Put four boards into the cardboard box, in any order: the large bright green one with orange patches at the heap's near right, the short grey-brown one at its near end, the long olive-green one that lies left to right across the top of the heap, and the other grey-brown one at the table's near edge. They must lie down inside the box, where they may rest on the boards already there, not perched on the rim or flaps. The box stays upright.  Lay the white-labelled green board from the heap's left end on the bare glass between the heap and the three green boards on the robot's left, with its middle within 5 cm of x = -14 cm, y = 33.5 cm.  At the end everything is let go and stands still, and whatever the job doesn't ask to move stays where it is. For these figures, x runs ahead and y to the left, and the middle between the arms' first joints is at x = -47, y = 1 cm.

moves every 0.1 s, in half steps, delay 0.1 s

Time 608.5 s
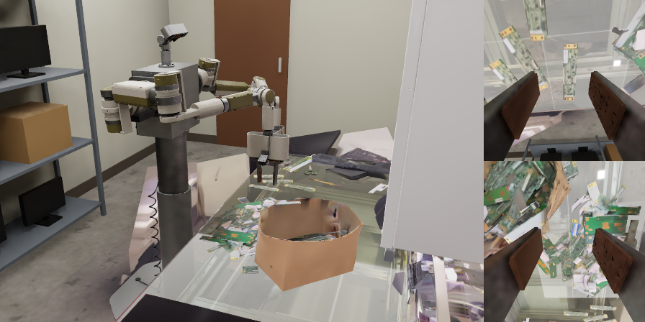C520 R525670629499600491409503542051 L541695769498600501458500409050

R442700657499500504500
R424678672506500500500
R417648675510500498500
R418612662513500500500
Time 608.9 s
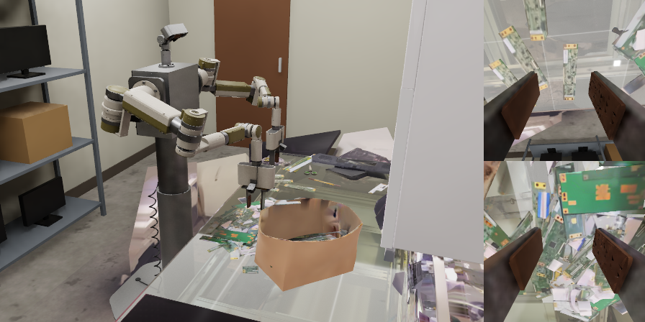C520 R512706662500600493410503544051 L541695769498600501458500409050

R431574631513500500500
R455540580509500501500
R482516532
R496504508
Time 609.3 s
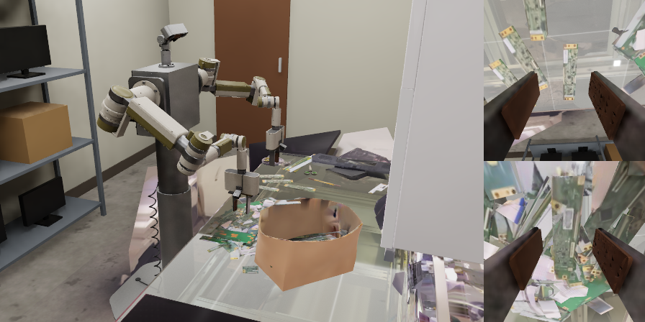C520 R502717681499600500410499544051 L541695769498600501458500409050

hold
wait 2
R501506504
R504512505
R504514505
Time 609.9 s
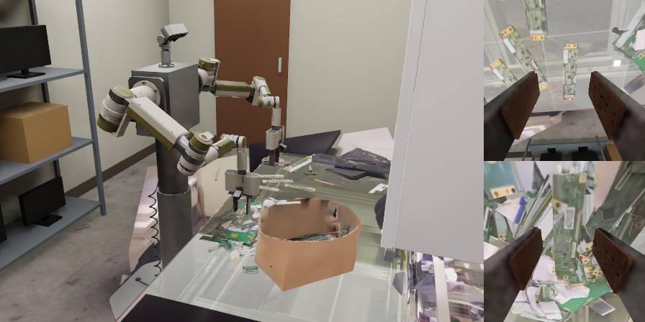C520 R503717681500600499410500545051 L541695769498600501458500409050

R502512506
R502512506
R504510505
R502510506
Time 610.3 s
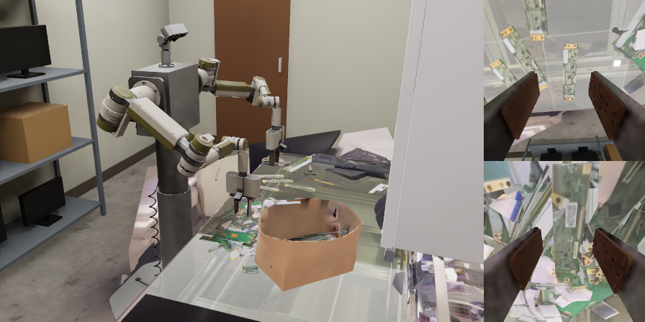C520 R503720682500600499410500545051 L541695769498600501458500409050

R502508506
R501508504
R501506504
R501506504
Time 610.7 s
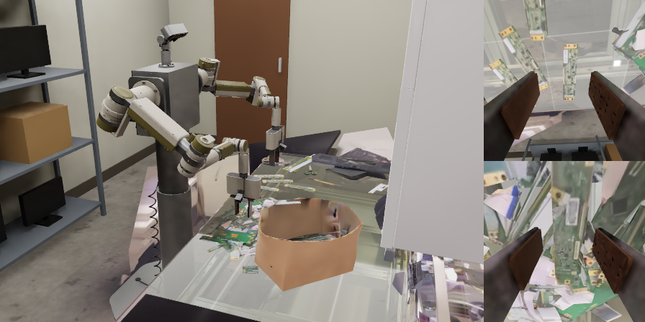C520 R504722683500600499411500545051 L541695769498600501458500409050

R501506504499502498500
R501506502
R501504502
R501504502
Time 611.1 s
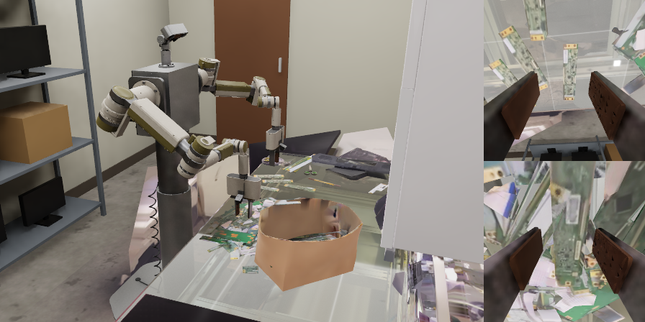C520 R504723683500600499411501545051 L541695769498600501458500409050

R501504502
R501504502
R501504502
R501504504
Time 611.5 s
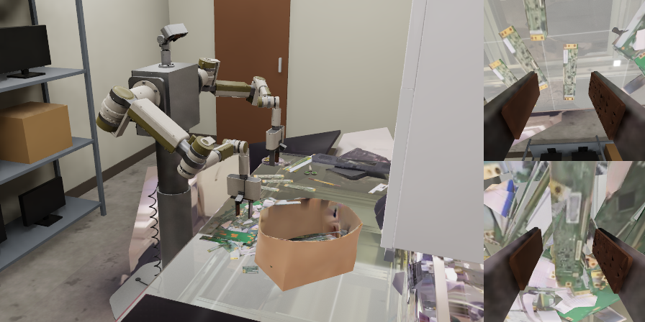C520 R505723683500600499411501546051 L541695769498600501458500409050

R501504504
R501504502
R503504501
R501504502
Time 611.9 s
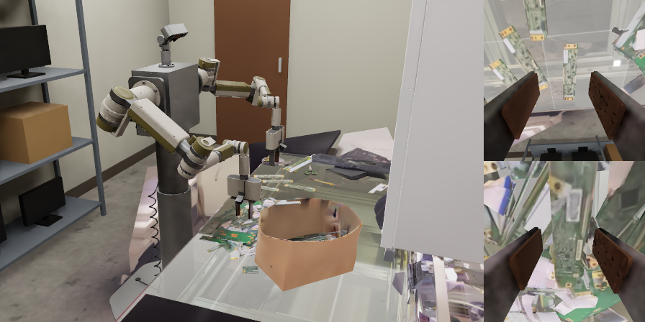C520 R505724684500600499411501545051 L541695769498600501458500409050

hold
hold
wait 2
R499504503
R495506504
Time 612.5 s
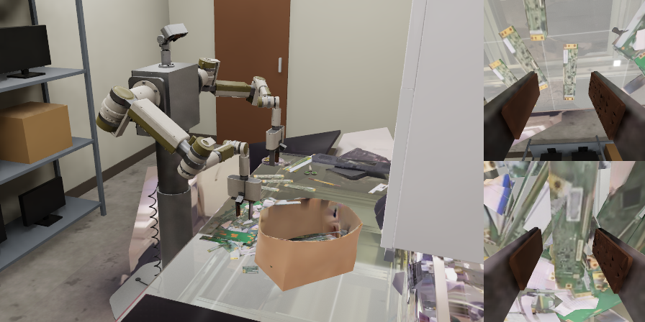C520 R505725684500600499411501545051 L541695769498600501458500409050

R495508504
R499510503
R500508500
R499506498
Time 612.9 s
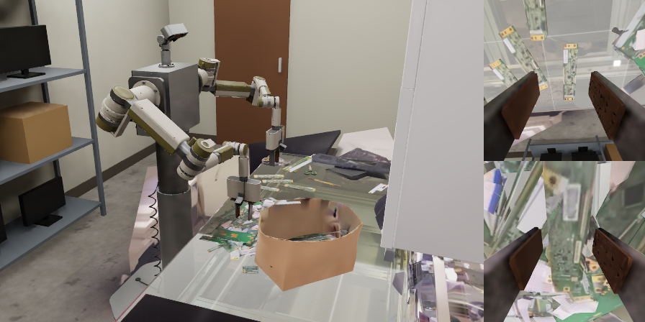C520 R504727685500600499411501545051 L541695769498600501458500409050

R500502500500498500474
R498502501500498500474
R500500500500500500487
R500500500500500500488
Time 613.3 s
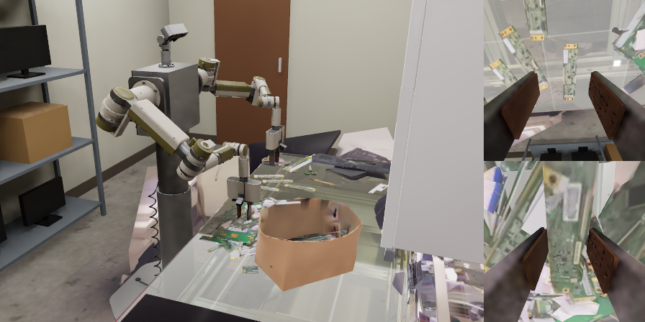C520 R505727685501600499410501545039 L541695769498600501458500409050

R500500500500500500488
R500488500
R500476500
R498474501
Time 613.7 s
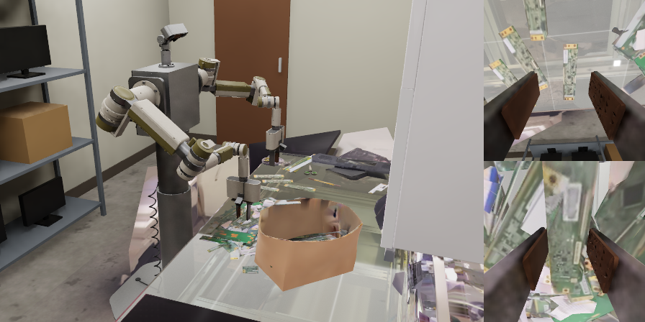C520 R504726685500600499410500545039 L541695769498600501458500409050

R502472499
R502470499
R502478499
R502490499
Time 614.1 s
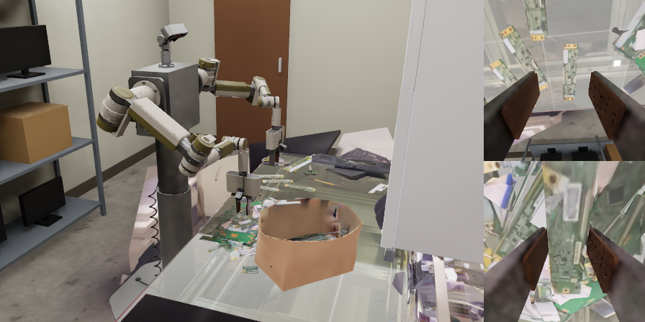C520 R504720685500600499410501544039 L541695769498600501458500409050

hold
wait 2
R512492487498498501490
R550468456494494500490
R592432420490490497490
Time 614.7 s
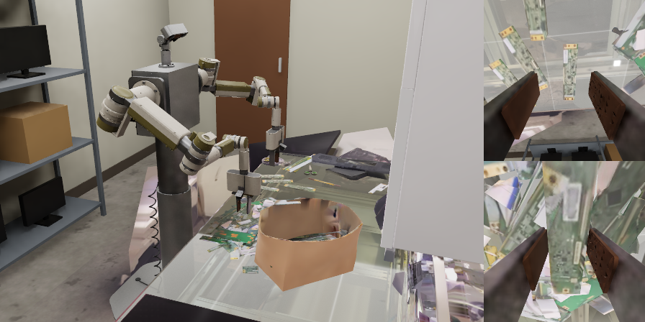C520 R506718683499600499410500543039 L541695769498600501458500409050

R626392395489490493490
R636356387488490491490
R629334394492488490490
R612330409497490491490
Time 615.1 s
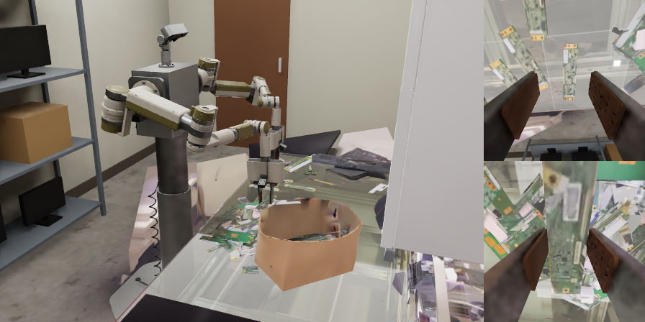C520 R530695663504600491406506534038 L541695769498600501458500409050

R584350431498492490490
R550402461499496492490
R518460485
R503492497
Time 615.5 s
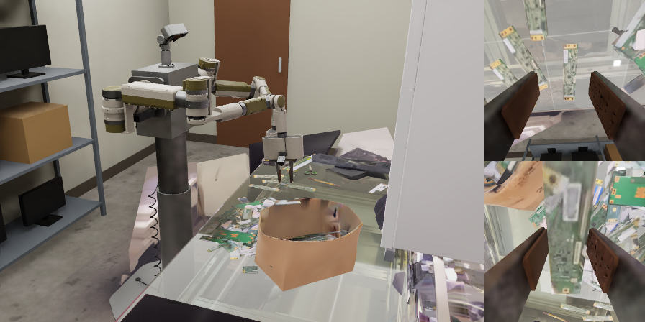C520 R545669650510599490405512530038 L541695769498600501458500409050

hold
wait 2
R520500437503510501490
R550496291510534503490
R551492171515554499490
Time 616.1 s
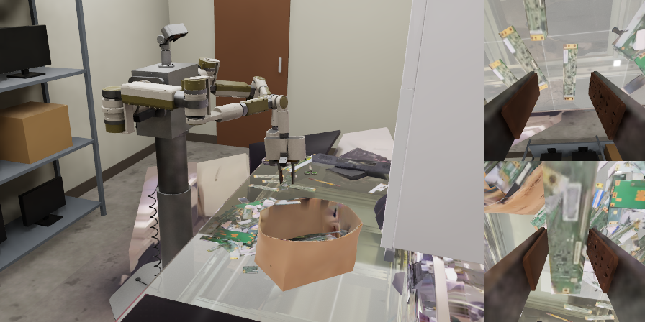C520 R548669640508599493407510535038 L541695769498600501458500409050

R523494281509536497490
R500496364506522498490
R498498435504510499490
R499498467500506500490
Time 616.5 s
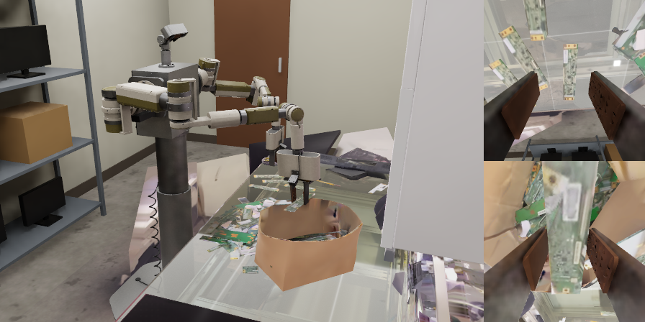C520 R553668598508600497418508556038 L541695769498600501458500409050

hold
hold
hold
hold
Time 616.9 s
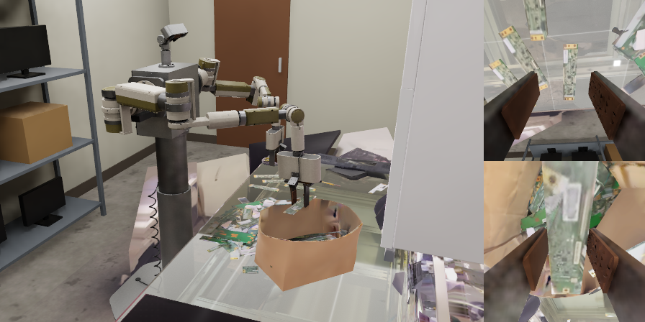C520 R552668596508600497419508557038 L541695769498600501458500409050

R510544498
R524644496
R518724496
R498696501
R489592504
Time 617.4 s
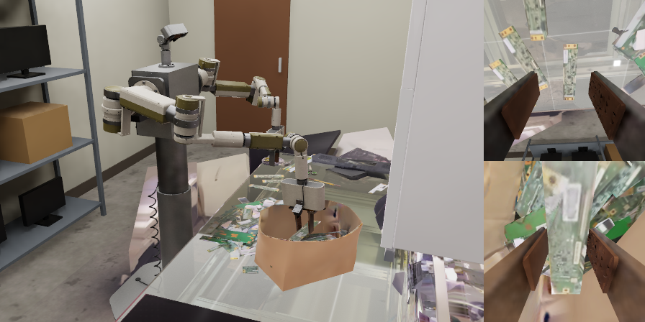C520 R557698595509600497419509557038 L541695769498600501458500409050

R497520503
hold
hold
hold
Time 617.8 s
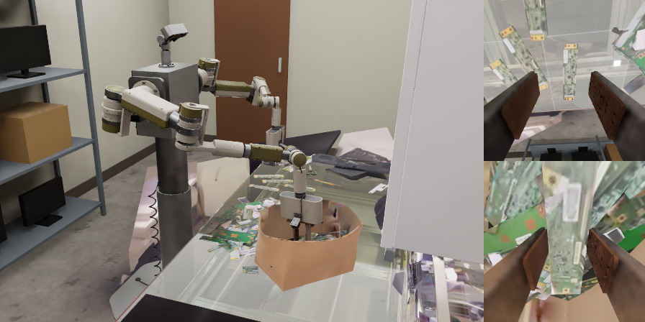C520 R556705595508600497419508557038 L541695769498600501458500409050

R500504500
R500508500
R498508501
R500508500
R499506498
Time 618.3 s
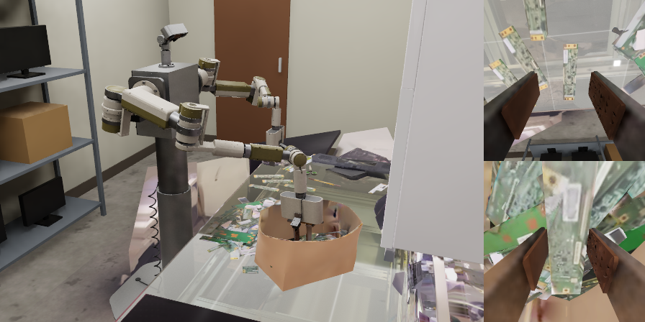C520 R556705595508600497419509557038 L541695769498600501458500409050

R500504500500500500540
R500502500500500500540
R500500500500500500529
R499500498500500500507
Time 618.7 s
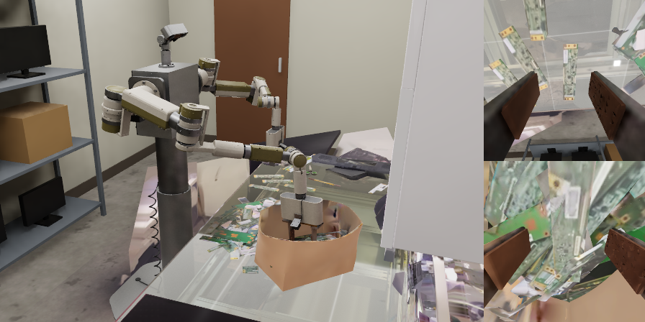C520 R556706595508600497419509557079 L541695769498600501458500409050

hold
hold
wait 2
R500488500
R498476501
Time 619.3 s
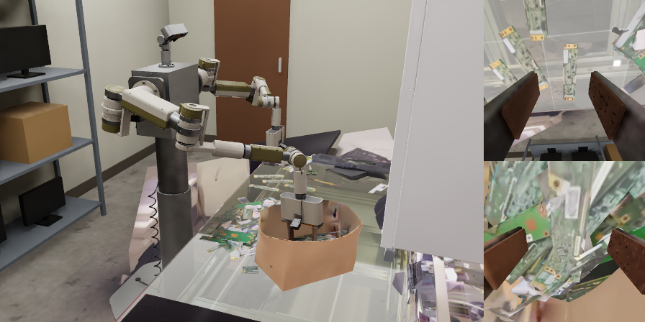C520 R556706595508600497418508557083 L541695769498600501458500409050

R498482501
R500494500
hold
hold
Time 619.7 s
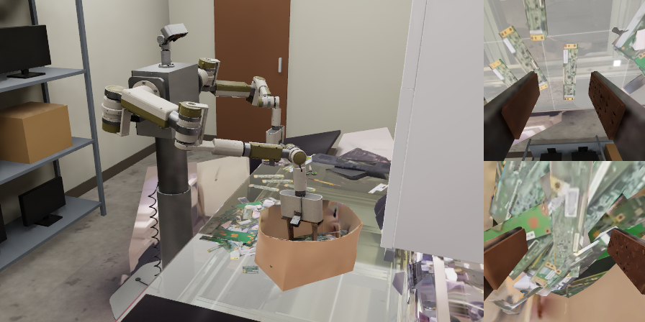C520 R556703595508600497418509557083 L541695769498600501458500409050

hold
R498492501502498499500
R495466508504490499500
R485434516504480499500
R470406524506470498500
R455386529506464498500
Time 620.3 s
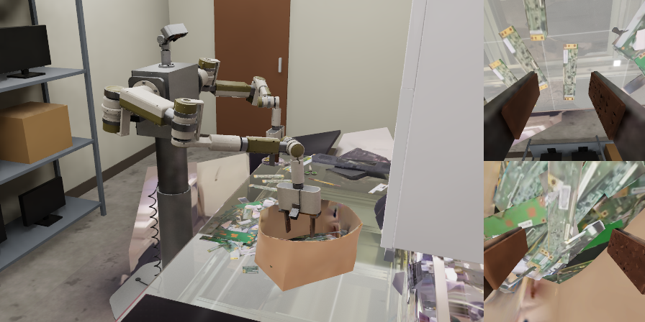C520 R553694599509600501412507548083 L541695769498600501458500409050

R437374531506458498500
R419372534504454499500
R403380531502454499500
R394394530502454499500
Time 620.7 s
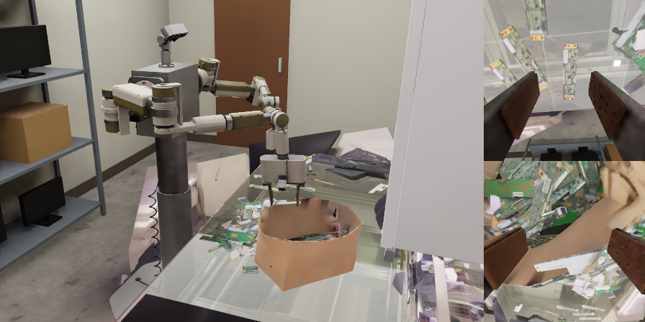C520 R535666607507599507401506513083 L541695769498600501458500409050

R394410525499458498500
R403428520497464499500
R423450515498474501500
R453472506498486501500
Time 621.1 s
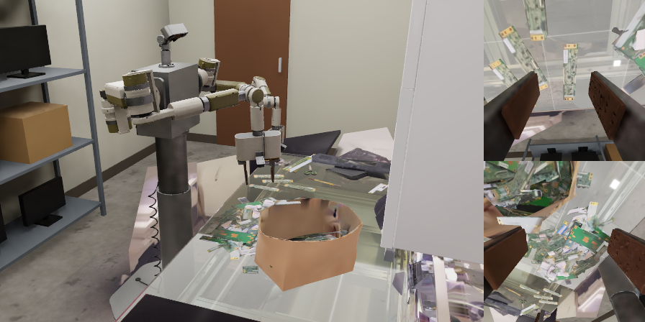C520 R516652612505600508401506488083 L541695769498600501458500409050

R484490502500494500500
hold
hold
hold
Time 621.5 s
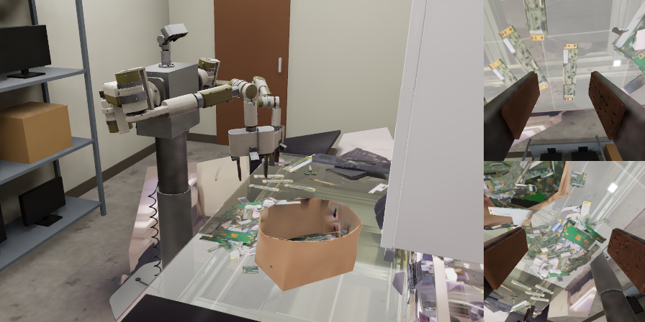C520 R512650613504600508402505483083 L541695769498600501458500409050

hold
R501518502498494501500
R502564510492478501500
R498620524489456504500
R487666547488438507500
R475692571489426506500
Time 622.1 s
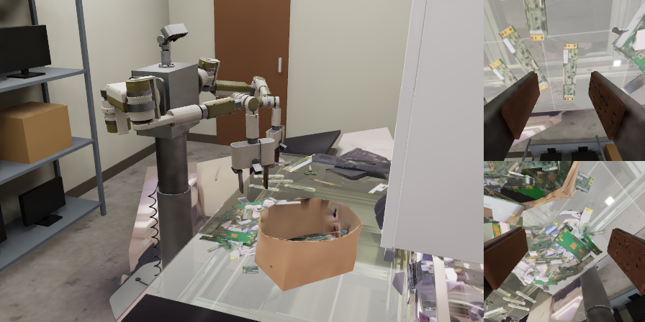C520 R513667615502600502408503460083 L541695769498600501458500409050

R458696594494420506500
R446680609498422505500
R441652613501428502500
R444612599504444501500
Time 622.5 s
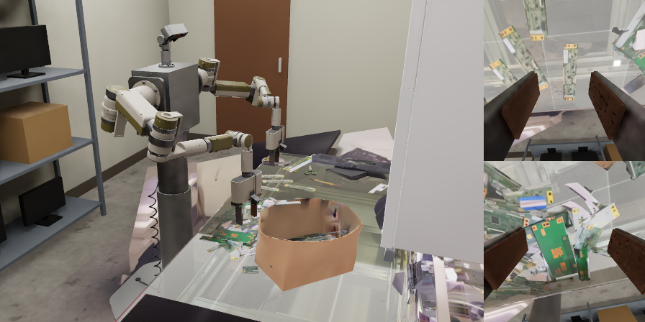C520 R506704634500600497445498417083 L541695769498600501458500409050

R460566566505468502500
R480528528503488501500
R498506505
hold
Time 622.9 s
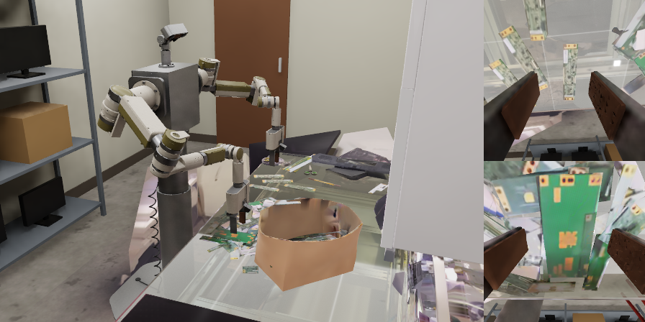C520 R499717645500600500463500407083 L541695769498600501458500409050

hold
hold
R502506499
R505512496
R505514496
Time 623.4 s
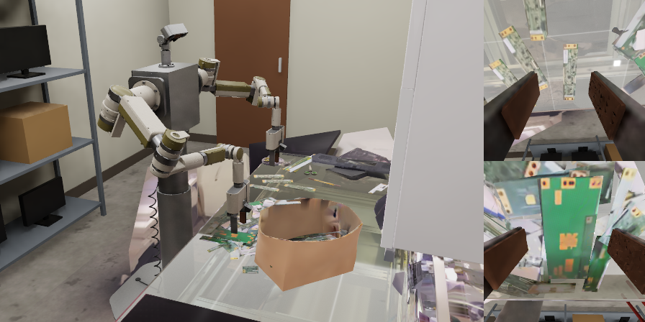C520 R499717645501600500464500407083 L541695769498600501458500409050

R506514498
R506512498499498498500
R504510499
R502510499
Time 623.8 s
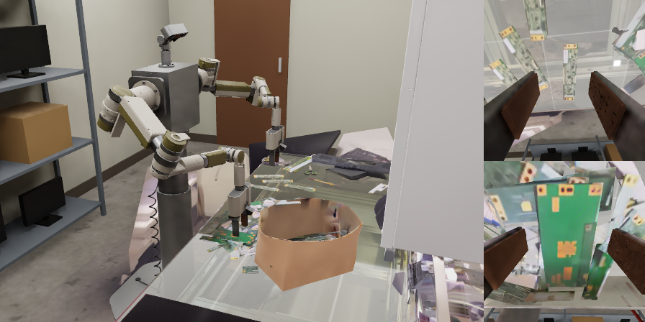C520 R501720644501600500464500407083 L541695769498600501458500409050

R503510497
R504508499
R502506499
R502506499
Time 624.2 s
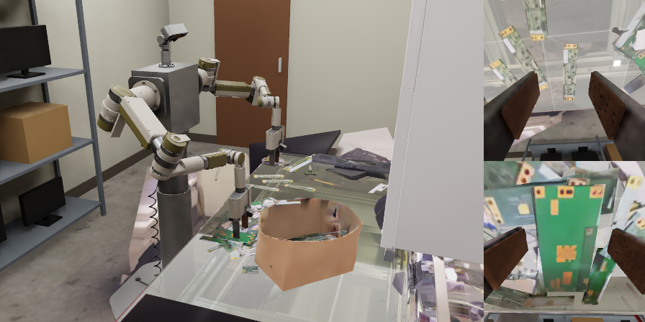C520 R501721644501600500464500407083 L541695769498600501458500409050

R502506499499500498500
R502506499
R501506497
R502504499
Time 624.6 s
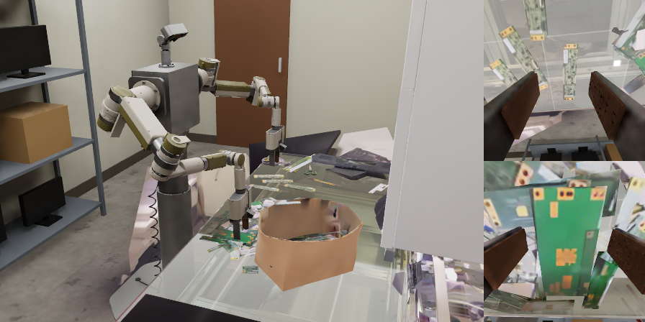C520 R502722643502600499464500407083 L541695769498600501458500409050

R502504499
R502504499
R502504499
R502504499
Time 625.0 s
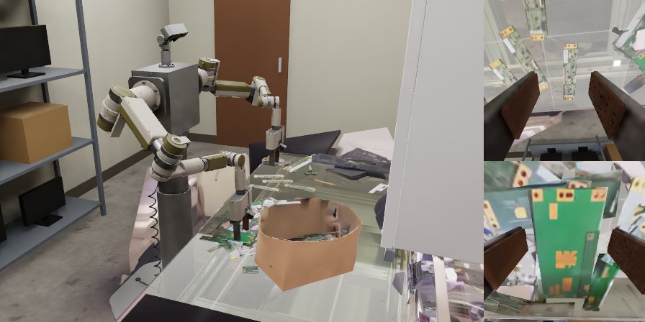C520 R502723643502600499464500407083 L541695769498600501458500409050

R502506499
R502506499
R502504499499498498500
R502504499
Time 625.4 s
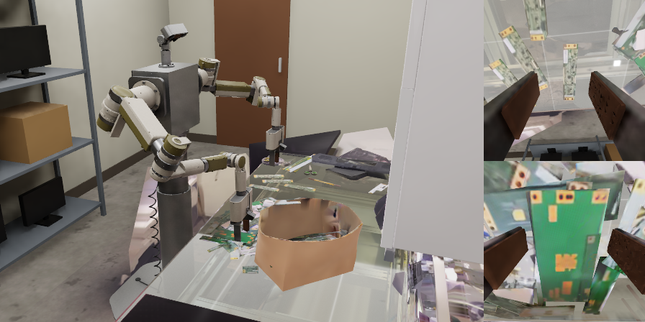C520 R503724643503600499464500407083 L541695769498600501458500409050

hold
hold
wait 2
R496502501
R494506502
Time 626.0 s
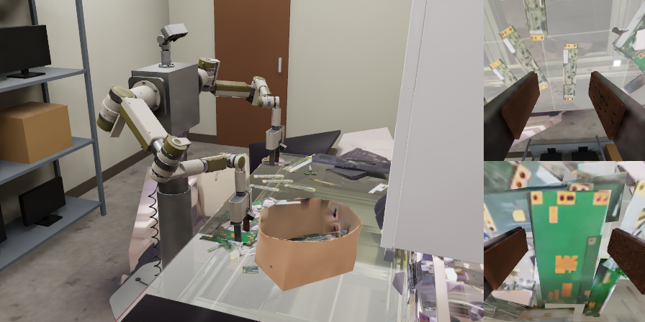C520 R503725643503600499465500406083 L541695769498600501458500409050

R496508501
R498508501
R500506500
R500506500
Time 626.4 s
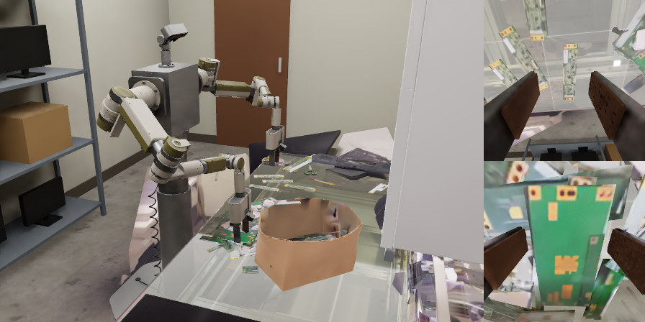C520 R502726643503600499465500406083 L541695769498600501458500409050

R500504500500502500476
R500500500500502500476
R500500500500500500488
R500500500500500500488
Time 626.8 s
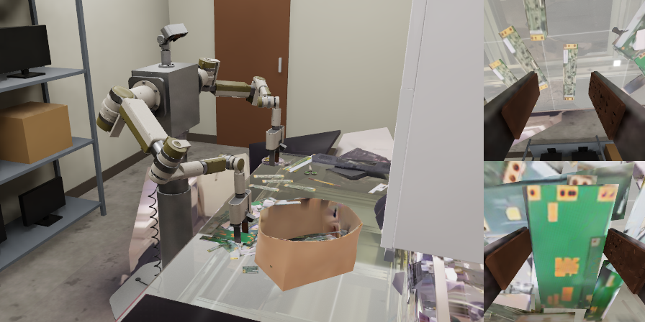C520 R502727643503600499465500406073 L541695769498600501458500409050

R500500500500500500488
R500488500
R500476500
R500472500
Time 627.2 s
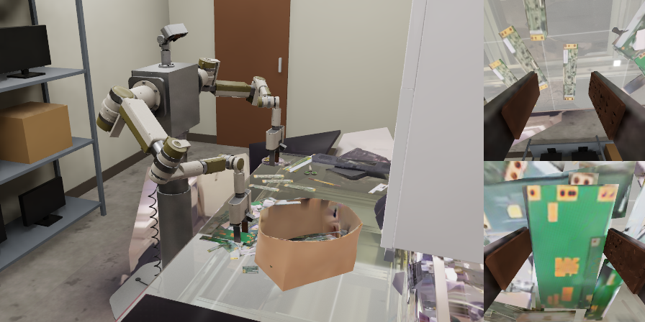C520 R502726644503600499465500406073 L541695769498600501458500409050

R502470499
R502470499
R502480499
R502492499
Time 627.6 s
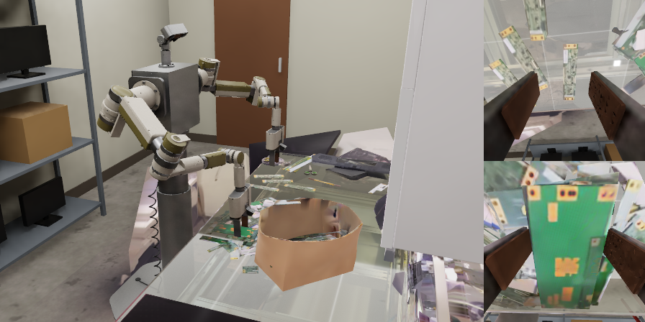C520 R502720644503600499465500406073 L541695769498600501458500409050

hold
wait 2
R505486496500504500490
R517452481500518500490
R530410466500534500490
